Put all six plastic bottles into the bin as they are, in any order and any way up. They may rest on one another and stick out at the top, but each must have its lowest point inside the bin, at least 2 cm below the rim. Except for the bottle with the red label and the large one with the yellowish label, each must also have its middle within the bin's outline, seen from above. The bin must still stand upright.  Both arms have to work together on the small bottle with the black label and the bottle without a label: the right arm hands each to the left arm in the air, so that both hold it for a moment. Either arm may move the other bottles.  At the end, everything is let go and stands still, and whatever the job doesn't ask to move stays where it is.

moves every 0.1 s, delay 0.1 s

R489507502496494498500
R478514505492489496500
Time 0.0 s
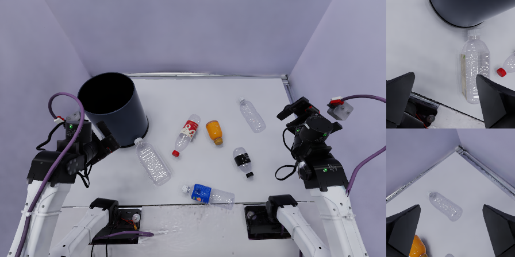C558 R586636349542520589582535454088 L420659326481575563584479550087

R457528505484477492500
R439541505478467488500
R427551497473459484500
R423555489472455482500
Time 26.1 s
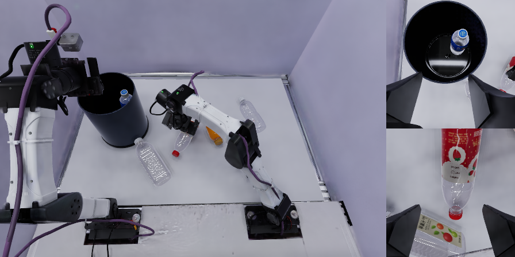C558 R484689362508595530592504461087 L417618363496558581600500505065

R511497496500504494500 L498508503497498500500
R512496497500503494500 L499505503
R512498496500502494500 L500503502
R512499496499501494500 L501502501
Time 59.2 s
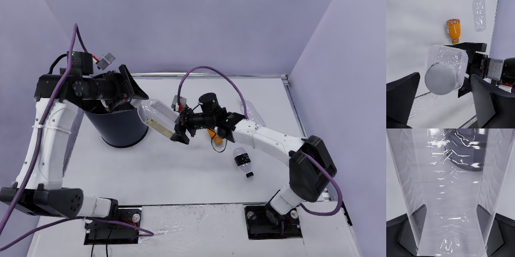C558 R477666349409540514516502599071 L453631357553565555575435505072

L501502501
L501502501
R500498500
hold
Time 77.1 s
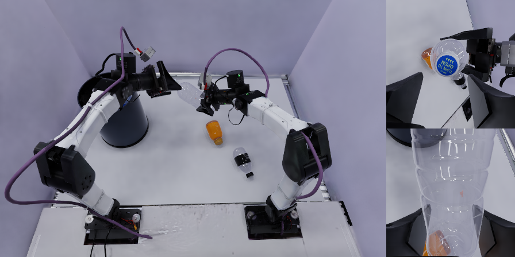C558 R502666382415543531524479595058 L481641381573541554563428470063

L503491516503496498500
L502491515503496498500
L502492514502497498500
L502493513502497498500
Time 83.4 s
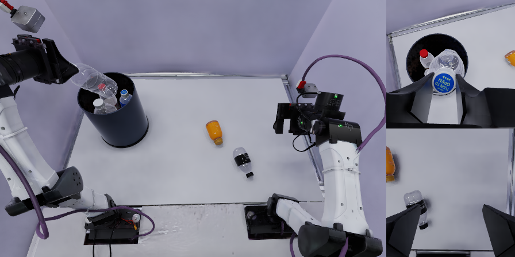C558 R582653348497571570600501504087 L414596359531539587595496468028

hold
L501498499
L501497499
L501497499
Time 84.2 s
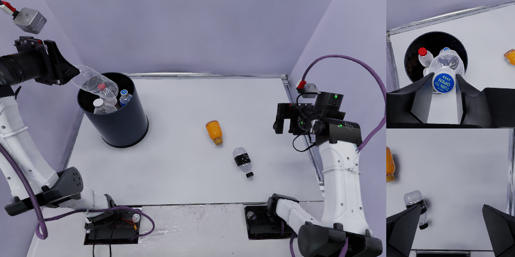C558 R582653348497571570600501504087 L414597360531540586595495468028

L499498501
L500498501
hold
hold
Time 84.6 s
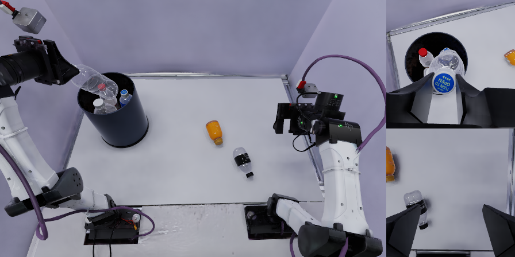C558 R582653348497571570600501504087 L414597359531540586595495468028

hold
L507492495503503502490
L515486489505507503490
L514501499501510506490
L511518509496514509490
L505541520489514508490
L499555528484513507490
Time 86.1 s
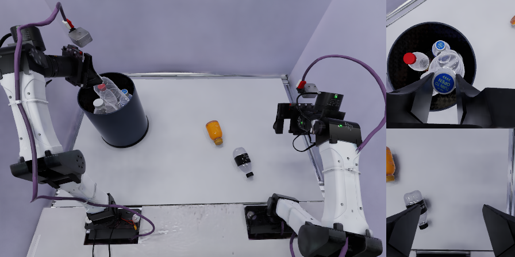C558 R582653348497571570600501504087 L419621374547559566581499442028

L510557504487516505490
L509555505488516506490
L510555502488517506490
L509553502490517506490
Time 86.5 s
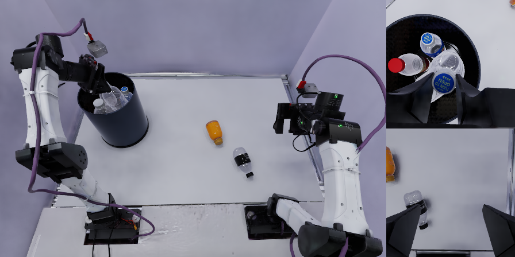C558 R582652348497571570600501504087 L423636377553567552572497430028

L507552500490517506490
L506553498490516506490
L505551498491516506490
L505551496491516506490
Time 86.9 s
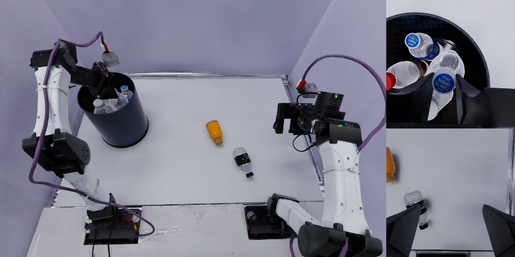C558 R582652348497571570600500504087 L425647379557571541561497421028

L504547496492515506490
L503545495492514506490
L502535495493510504490
L500526494494507503490
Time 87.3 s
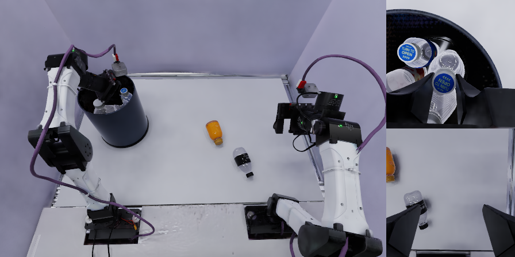C558 R582652348497571570600500504087 L427657379558575531550497414028

L499519493494504502490
L499516492494503502490
L499516492493502501490
L499516492493502501490
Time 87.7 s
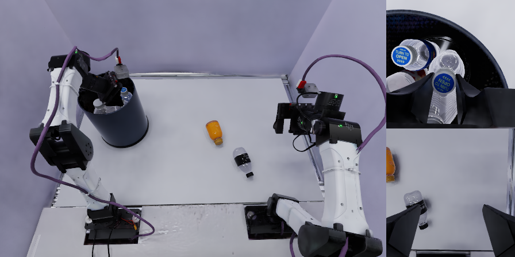C558 R582652348497571570600500504087 L427659380558576530547498412028

L500515492493501501490
L500512492493501500490
L501506492495500500490
L501501495
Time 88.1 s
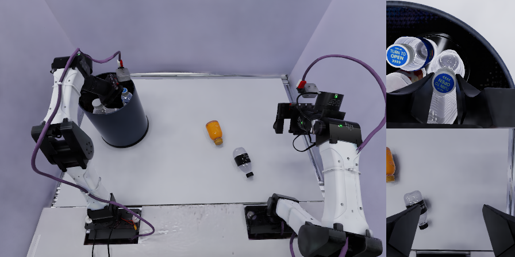C558 R582652348497571570600500504087 L427663379558577526546495411028

L501498497
L501498498
L501497499
L501497500
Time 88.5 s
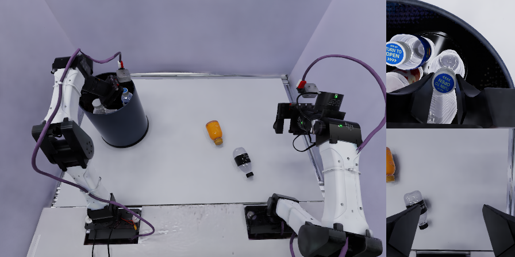C558 R582652348497571570600500504087 L427663378558578524546493411028

L501497500
L500497500
L500497500
L500497500
L500498500
L500497500
L500498500
L500498500
L500498500
L500498499
L500498499
L500498499500500500520
L501498499500500500520
L501498499500500500519
L500498500
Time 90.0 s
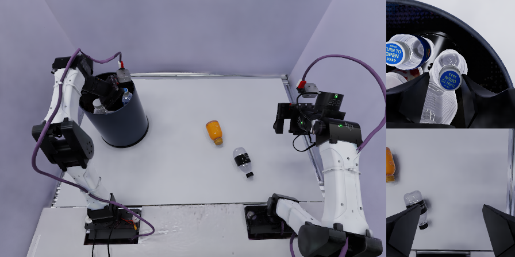C558 R582652348497571570600500504087 L427663378558578524546493411046

L500498500
L500498501
hold
L495487502504498502500
L491475503507496505500
L491456506514496508500
L493439510521497511500
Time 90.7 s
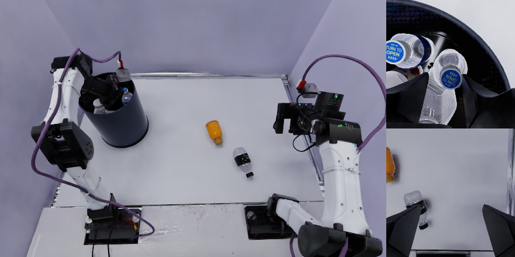C558 R582652348497571570600500504087 L427662378557578525547494412047

L503428513528501512500
L511424515531504512500
L531431519533511514500
L543437526535517517500
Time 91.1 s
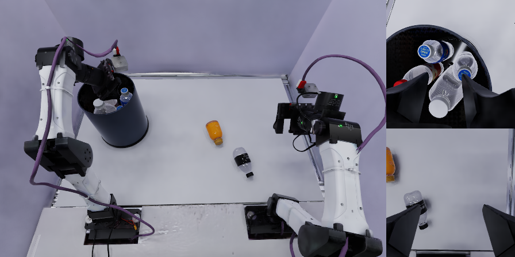C558 R582652348497571570600500504087 L429640379551574544545521413047

L560466531530523520513
L569490536525527523513
L571517534518527525518
L570535534513526526510
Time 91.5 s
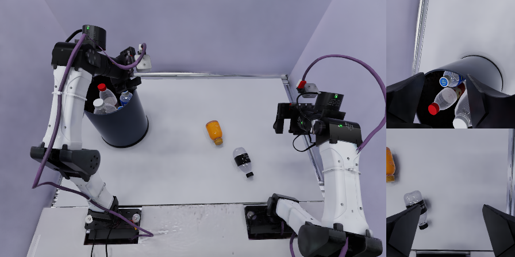C558 R582652348497571570600500504087 L450630381552570548517546413060

L568549531510525526509
L567556526509524526500
L566558517509525526500
L566562510508525526500
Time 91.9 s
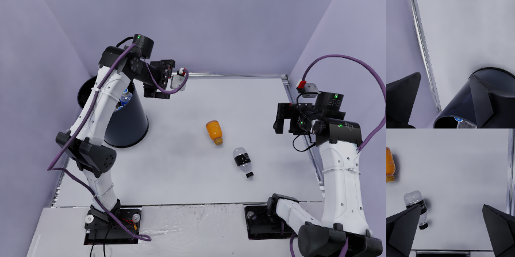C558 R582652348497571570600500504087 L474641383549579537481551416070

L566565503507525526500
L565568498507526526500
L563569490507527526500
L561569485508527526500
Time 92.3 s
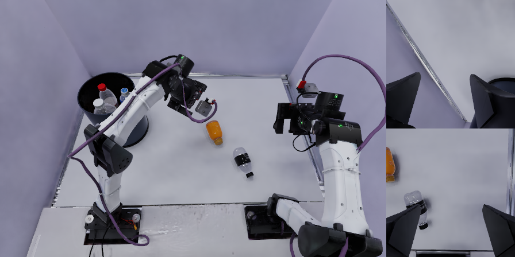C558 R582652348497571570600500504087 L493655378541587529452547426070

L559569478509528526500
L557569474510529526500
L550566472510528524500
L544562473510526523500
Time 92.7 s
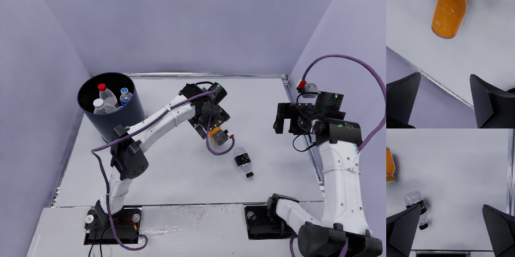C558 R582652348497571570600500504087 L512672366528593522423536446070

L531552481509521518500
L523543488508516515500
L511531500506510511500
L504523508505505508500
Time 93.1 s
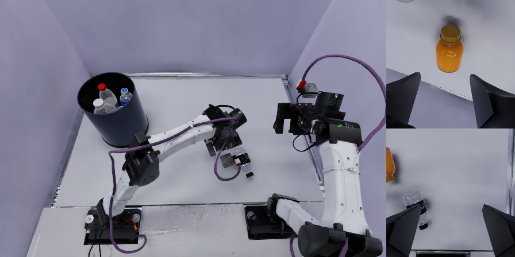C558 R582652348497571570600500504087 L526685353518596521407523470070

L501519510504503506500
L501516510504502504500
L502515509503502504500
L502516509503502504500
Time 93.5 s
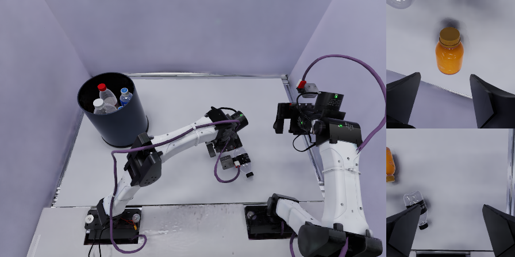C558 R582652348497571570600500504087 L526687354516596522406522473070

L501516507502501504500
L501512506502501503500
L500504504
L500498502
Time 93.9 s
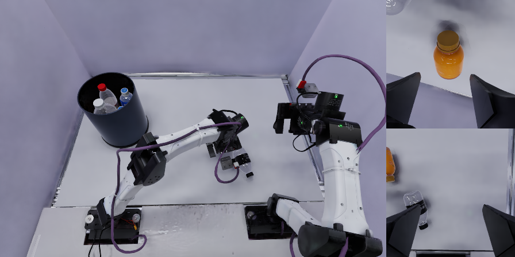C558 R582652348497571570600500504087 L526691355512596524405518475070

L499497500
L499498499
L499498499
L499498499
L499498499
L499499499
L499499499
L499498499
L499499499
L499499499
L499499499
L499499499
L499499499
L499499499
L498499499
L499498499
L499498499
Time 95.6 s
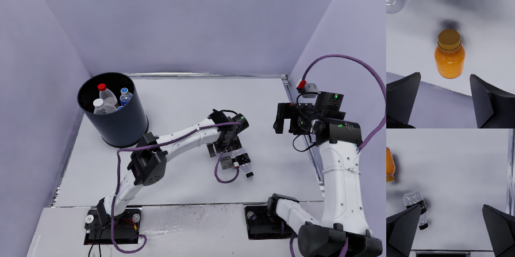C558 R582652348497571570600500504087 L526692356512596525405518475070

L500496500
L500496500
L500497500
L500497500
L500497500
L502509504500499499500
L504522507500498499500
L505538510
L507551513500497499500
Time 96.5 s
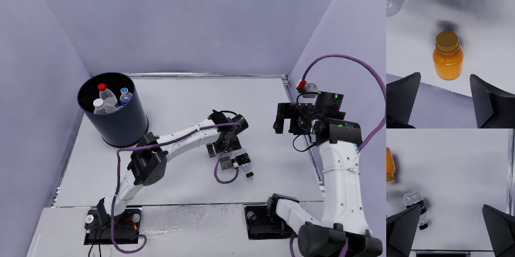C558 R582652348497571570600500504087 L526693356512596524405518475070

L508555514
L509557513
L507547509
L505535507
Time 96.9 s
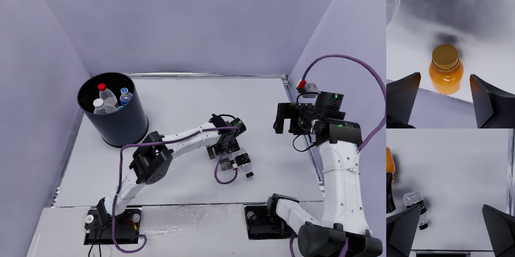C558 R582652348497571570600500504087 L527701358512596525405519474070

L505524505
L504521505
L502521504
L502522503
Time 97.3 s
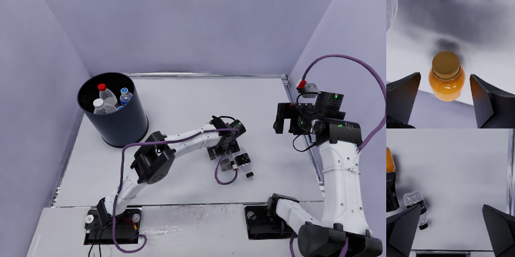C558 R582652348497571570600500504087 L528705359513596526406520474070

L501520503
L500515502
L500506501
hold
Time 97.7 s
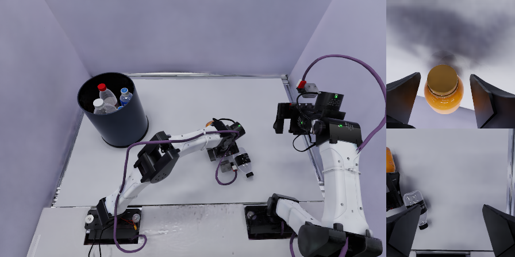C558 R582652348497571570600500504087 L528711360511596525405518473070

L501497499
L501497499
L500497499
L500497499
L500497499
L500497499
L500497499
L500497499
L500497499
L500497499
L500498499
L500497499
L500497499
L500498499
L500498499
L500498499500500500460
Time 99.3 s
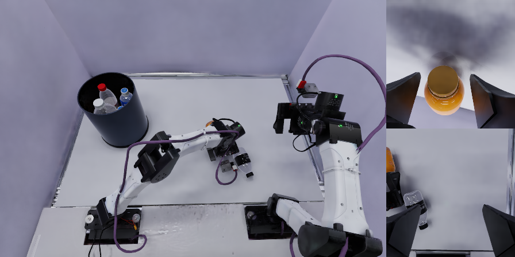C558 R582652348497571570600500504087 L528711360512596525406518473070

L500498499500500500460
L500498499501500499460
L500497500501500499463
L501497500501500499464
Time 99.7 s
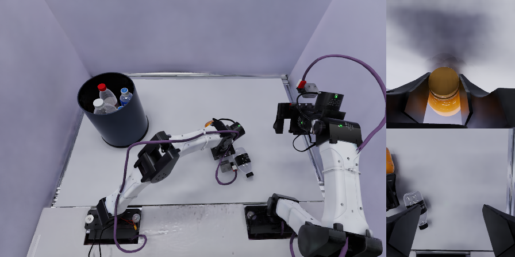C558 R582652348497571570600500504087 L527711359511596524406518472037

L502497501501500499464
L503497501
L502486504501498496490
L501474506501496494490
L495453518503489489490
L489437529505483485490
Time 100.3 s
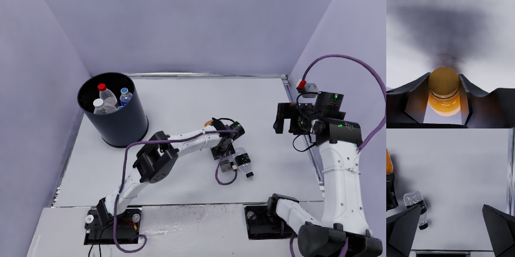C558 R582652348497571570600500504087 L527709359513596525406520471037

L479426543507475481490
L474420551509471479490
L469418552510468477490
L465420551510468477490
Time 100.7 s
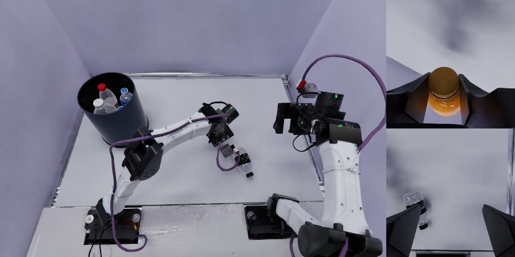C558 R582652348497571570600500504087 L521689370522591534419537454037

L459422547511467477490
L455421547512466477490
L450421544512465476490
L448419543514465475490
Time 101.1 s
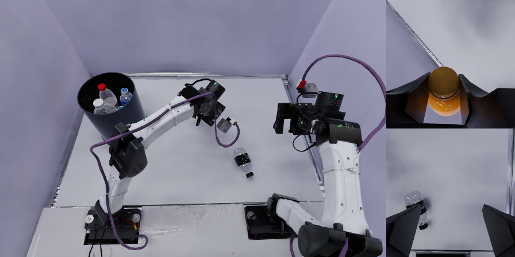C558 R582652348497571570600500504087 L511672382527584546442553438037

L443420537514465475490
L440420534514465474490
L438420530515465473490
L435420526516465472490
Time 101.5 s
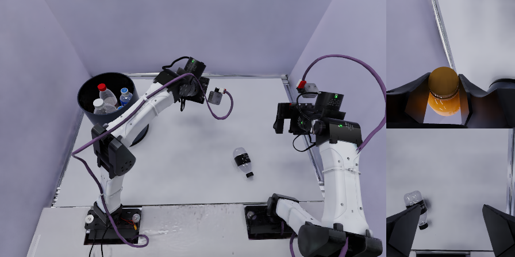C558 R582652348497571570600500504087 L493649393526572565482570431037

L430425519516464472490
L427426516516463471490
L422432511516461469490
L418437508515460468490
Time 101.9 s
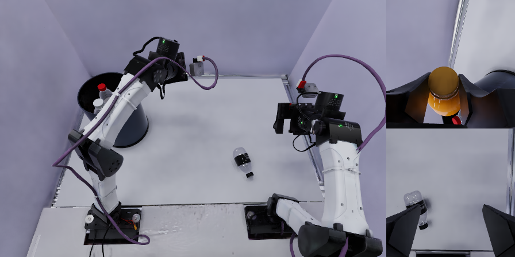C558 R582652348497571570600500504087 L474633397519561577516576437037

L412454501512457466490
L410465498510454465490
L417484494506455466490
L426498492503457468490
